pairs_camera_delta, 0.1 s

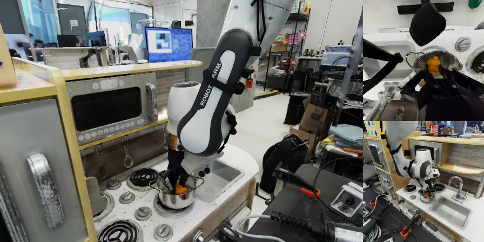R -13 218 655, -6 91 42, -73 25 -64, 40. Camera 489, 0 -94 -35

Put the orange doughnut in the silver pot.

position x=-5 y=+7 z=+5 rotation rx=+0.3 ry=+0.3 rz=+0.5 grip=-39
